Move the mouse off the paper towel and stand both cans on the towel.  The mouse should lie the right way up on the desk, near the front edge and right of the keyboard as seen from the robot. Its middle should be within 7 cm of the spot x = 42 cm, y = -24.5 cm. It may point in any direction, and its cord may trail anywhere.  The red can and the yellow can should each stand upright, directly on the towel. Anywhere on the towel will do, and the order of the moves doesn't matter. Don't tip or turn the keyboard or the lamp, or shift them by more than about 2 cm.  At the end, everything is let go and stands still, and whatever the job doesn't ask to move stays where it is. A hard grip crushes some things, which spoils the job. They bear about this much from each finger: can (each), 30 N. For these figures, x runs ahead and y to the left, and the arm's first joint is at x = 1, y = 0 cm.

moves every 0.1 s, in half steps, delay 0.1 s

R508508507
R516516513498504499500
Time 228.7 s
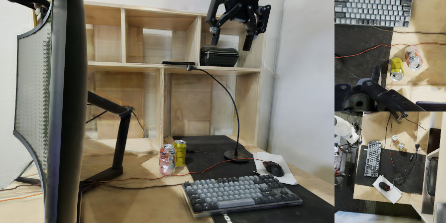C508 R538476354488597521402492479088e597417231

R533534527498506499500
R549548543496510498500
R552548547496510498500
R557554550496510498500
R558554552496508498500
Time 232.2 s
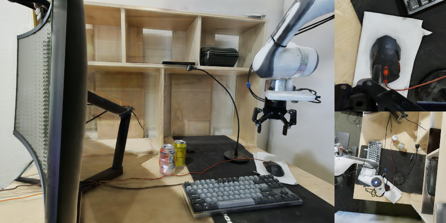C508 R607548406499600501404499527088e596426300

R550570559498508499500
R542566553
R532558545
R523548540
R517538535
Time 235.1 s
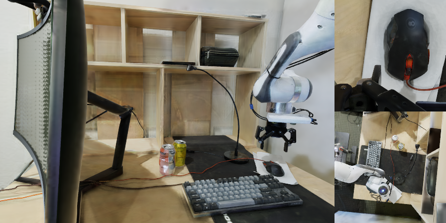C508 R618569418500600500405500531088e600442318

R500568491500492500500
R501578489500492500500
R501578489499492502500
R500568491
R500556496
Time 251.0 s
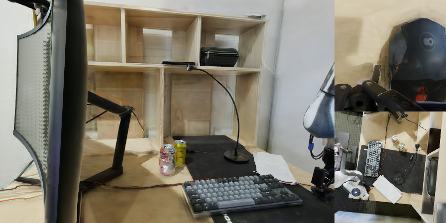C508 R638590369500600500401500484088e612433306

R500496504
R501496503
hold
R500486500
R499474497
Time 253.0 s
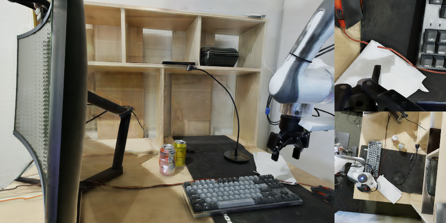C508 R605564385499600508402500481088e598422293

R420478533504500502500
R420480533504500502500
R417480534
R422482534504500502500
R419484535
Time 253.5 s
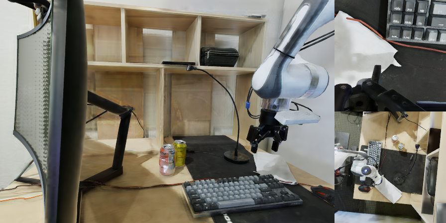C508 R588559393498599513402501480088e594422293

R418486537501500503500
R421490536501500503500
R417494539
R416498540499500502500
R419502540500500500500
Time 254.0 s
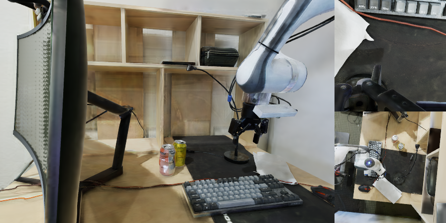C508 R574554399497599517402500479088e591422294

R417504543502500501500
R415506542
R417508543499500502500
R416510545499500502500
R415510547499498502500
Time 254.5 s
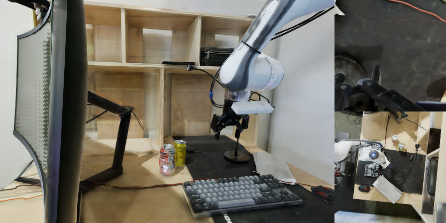C508 R558552405496598520402500478088e587425297

R418512546500500500500
R416514545500500500500
R413516546500500500500
R416518545500500500500
R417520548500500500500
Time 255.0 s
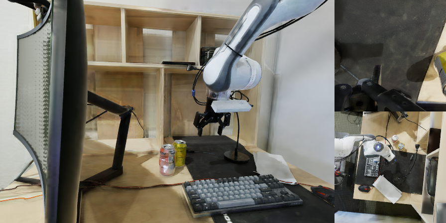C508 R542550412495597524403500476088e582428302

R416522549500500500500
R421524548500500500500
R429528545
R441532541
R453532536
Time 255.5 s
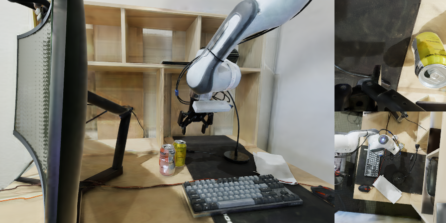C508 R527551419493596526403500475088e577434308

R464530533
R471528527
R478526524
R486524517
R488522514
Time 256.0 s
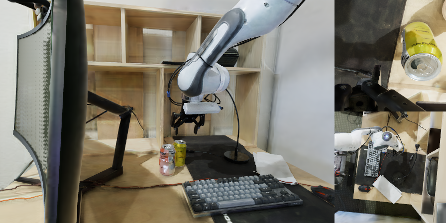C508 R520553423493596526403500475088e573438312

R489522512
R489524512
R486524513
R489524512
R492522510
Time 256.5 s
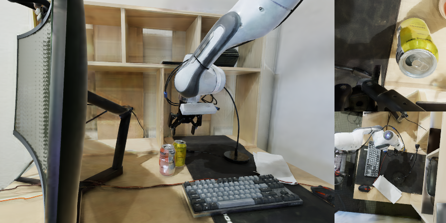C508 R517554424493596526403499475088e572440313

R499520506
R502520505
R504518505
R503516504
R501512503
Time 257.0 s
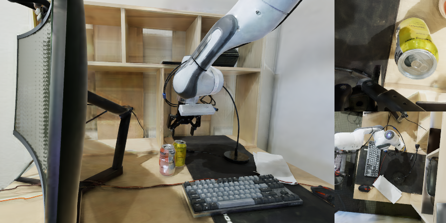C508 R517556425494597525403500476088e571442314

R499506502
hold
hold
hold
hold
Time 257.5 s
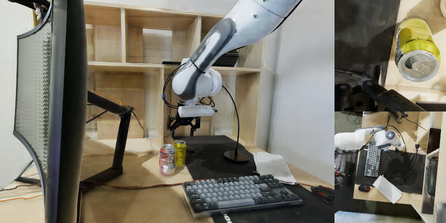C508 R516557425494597525403500476088e571443315

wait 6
R498506499
R495514502
R489530508
R483546514
R483558518
R484562525
R485556528
R486546529505500503500
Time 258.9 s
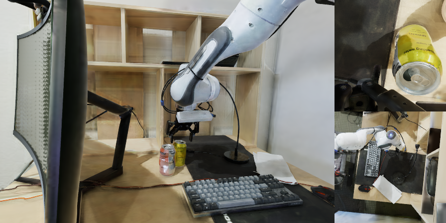C508 R515564425496597523403501476088e569447318

R487530527507500504500
R487518523507500504500
R489510519505500503500
R489504517505500503500
R490504515505500503475
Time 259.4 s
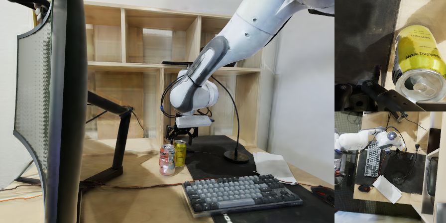C508 R515568427495597523403501476088e568450319

R490506515505500503475
R493508512503500504478
R495508509501500503488
R497504505
R499504502
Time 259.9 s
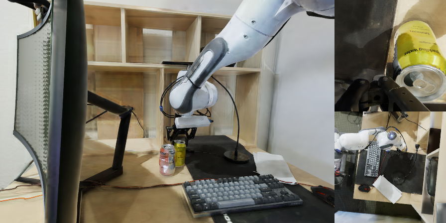C508 R514568428494597525403501476063e568451320

R500504500
R501504498
R501504498
R502504496
R502504496
R502504496
R501498498
R503490499
R509468505
R514448508
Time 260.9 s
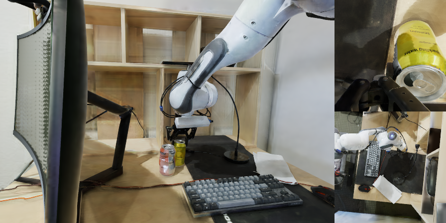C508 R514568429494597525403500477063e568451320

R523430513
R531418510
R530422503
R525430496
R514446487496494498500
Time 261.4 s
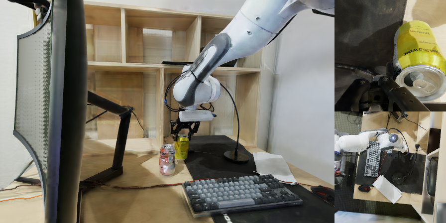C508 R519561434494596526402499478063e570450320

R505460482496494498500
R502470480
R500472479
R502472480
R502472480
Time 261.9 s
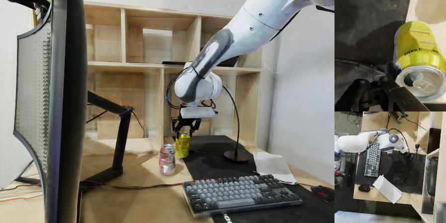C508 R519559434493596526403500477063e571448320

R502474483
R503480486
R504488489
R505498491
R503504495
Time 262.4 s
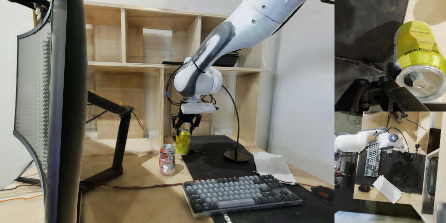C508 R519555432494597525403500475063e572446318

R502506501
R500504504
R499502506
R496500507
R496500507
R496500507
R496500507
R496500507
R496500507
R508500502502502501500
R519502499
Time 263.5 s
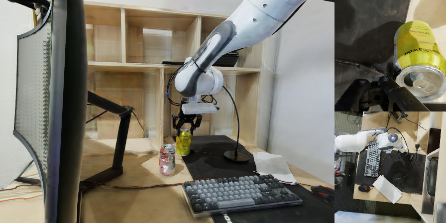C508 R520555431494597524403500475063e572445317

R548502488502506501500
R574502477500510500500
R575500473500508500500
R584494464501510498500
R589490458501510498500
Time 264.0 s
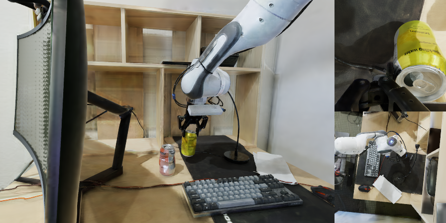C508 R528556432494597525402499479063e575443317

R586490456499508497500
R592490453498510499500
R596490450500510500500
R590492453500508500500
R593492451501508498500
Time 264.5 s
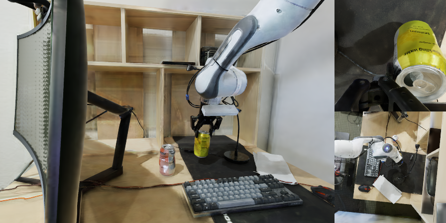C508 R543556427496597526401499485063e580438313

R595492452501510498500
R588492453501510498500
R590492453500510500500
R592490453500508500500
R586490456500508500500
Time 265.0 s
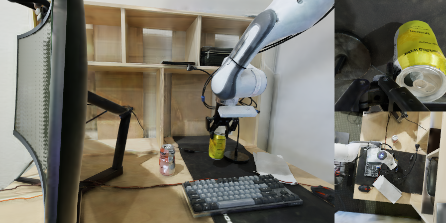C508 R559556422498597526400500492063e585433308

R591490459500508500500
R595490461500510500500
R587492466501508498500
R591492472501508498500
R592492478501508498500
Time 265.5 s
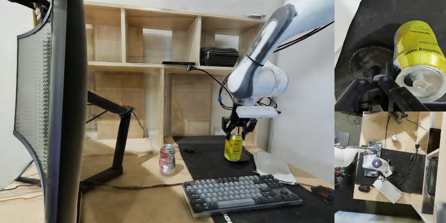C508 R578555418499597526400500498063e591429305

R585492483500508500500
R589492492500510500500
R590494499500510500500
R583494502500508500500
R585494512500508500500
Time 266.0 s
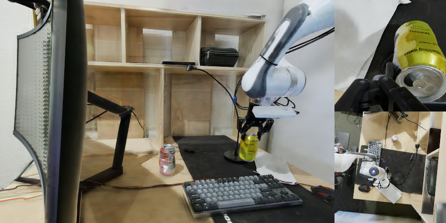C508 R594555417501597526400500505063e595428304

R585494524500508500500
R579496530500508500500
R578502541498508499500
R578508550496510498500
R570512552496508500500
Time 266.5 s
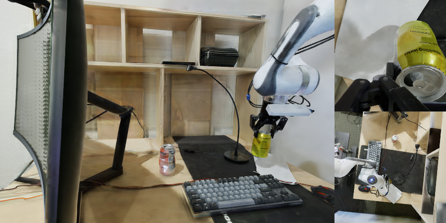C508 R609552422503596528401500511063e599430305

R572514560496508500500
R574516564496508500500
R571514562496508500500
R561532554496508500500
R549546548496506500500
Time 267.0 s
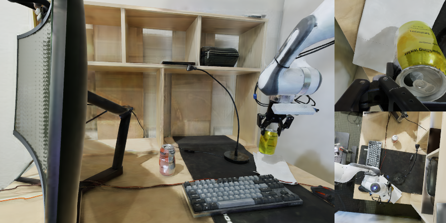C508 R621553430504596528401500516063e602434311

R538554539496504500500
R530552533
R520548525
R514540517
R508534514
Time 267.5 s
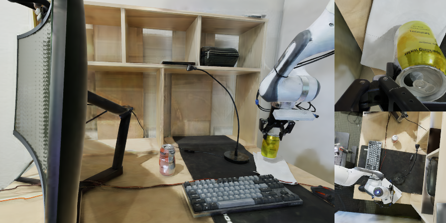C508 R627560435505596526402500518063e605441317

R506530510
R506524510
R506524510
R506524510
R506526510
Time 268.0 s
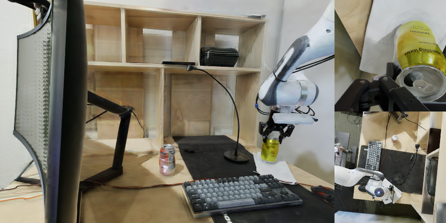C508 R627564435504597525402500518063e605443319

R506522510
R506516510
R506512510
R506508510
R505506507
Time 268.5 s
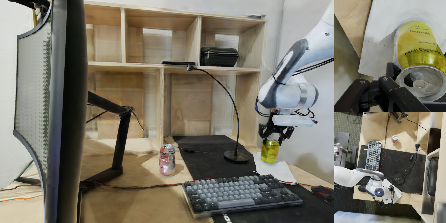C508 R627566436504597525402500518063e606445320

R503506506
R503504504
hold
hold
hold
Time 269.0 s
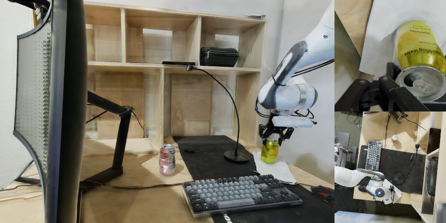C508 R628567437505596526402500518063e606446321

hold
R499500497500500500526
R499500497500500500526
R499500497500500500522
R499500497500500500513
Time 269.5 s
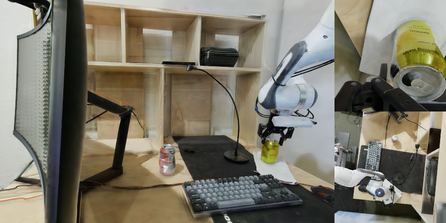C508 R628567437505596526402500518080e606446321

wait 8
R498488495
R498476492
R494442483
R490412472
R470406451497496501500
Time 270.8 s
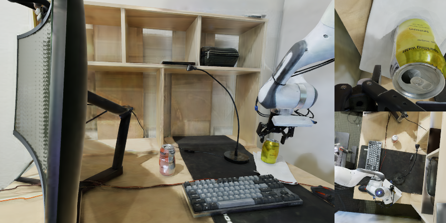C508 R628565437505596527402500518088e605444320

R450416429495492502500
R443436421495492502500
R430460416493490501500
R421476415495488502500
R423486424496486500500
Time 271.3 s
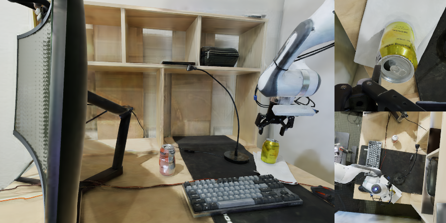C508 R619554429504596527401500513088e602434311

R419488428497484501500
R416486433498484499500
R422484439500486500500
R419482444501484498500
R415482446501484498500
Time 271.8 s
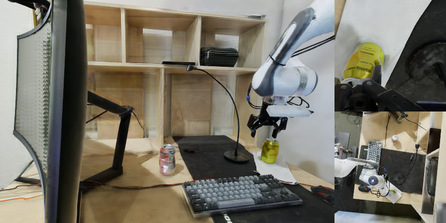C508 R605554420500597526400499506088e598429305

R421484452499484497500
R417484456499484497500
R414484462499484497500
R420484467501486498500
R415484472501488498500
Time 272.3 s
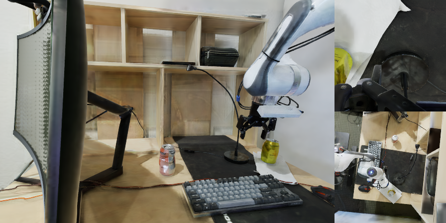C508 R589554414498597525400499495088e594426301

R413486475502488496500
R419486478502490496500
R412486481501490498500
R410486485501490498500
R417486489501490498500
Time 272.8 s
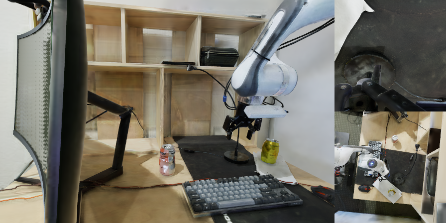C508 R573554410495597526401499486088e590426299

R414486489501490498500
R413486493501488498500
R417486498501490498500
R411486499501490498500
R408490502499490497500
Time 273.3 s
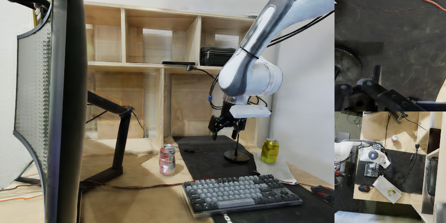C508 R555553408492596526403499476088e586426299

R414492503499490497500
R410496505497490496500
R409500504497490496500
R415502506497490496500
R410502505497490496500
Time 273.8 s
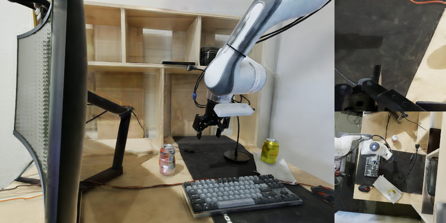C508 R539552407490596526405499468088e582426299

R409502507496490495500
R414502507496490495500
R411502508496490495500
R409504507497490496500
R414504507497492496500
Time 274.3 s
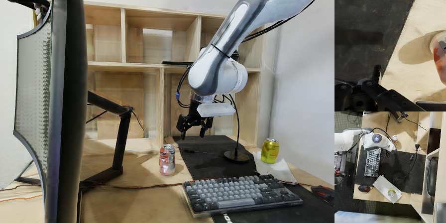C508 R523552406488596525409499459088e578429302

R423508508497496496500
R435510510
R449512510
R457510511
R466508511
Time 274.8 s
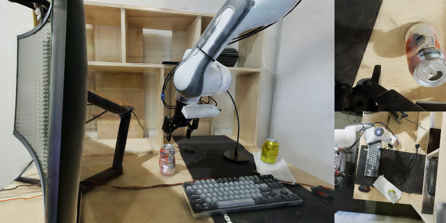C508 R509554405486596524411499455088e573432305

R474506511497502496500
R484504512497502496500
R487504511498504495500
R485504510498504495500
R482504508498504495500
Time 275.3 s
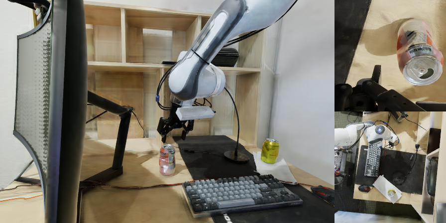C508 R505555405486596524411499455088e571434306

R480504507498504495500
R486502508498504495500
R495502509498504495500
R500500509498506495500
R503500511498506495500
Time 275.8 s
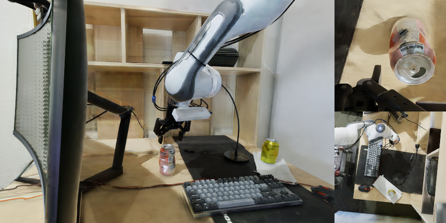C508 R502556405486596524411498454088e570435307

R503498511498506495500
R501498510498504495500
R500498509
R499500506
hold
